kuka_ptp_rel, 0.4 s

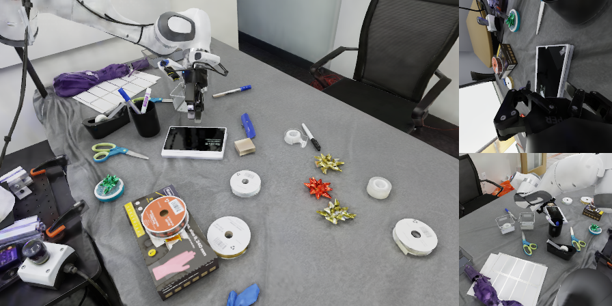R joints -134 -73 124 -77 22 95 33, 587 -21 70, -46 -52 -72, 47 54 -70, 88. Camera 270 -721 611, 39 63 -67, 82 -57 -6

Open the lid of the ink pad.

PTP_REL {A1 -0.30, A2 -1.03, A3 0.28, A4 0.35, A5 0.65, A6 0.65, A7 0.16}
GRIP(87.8)
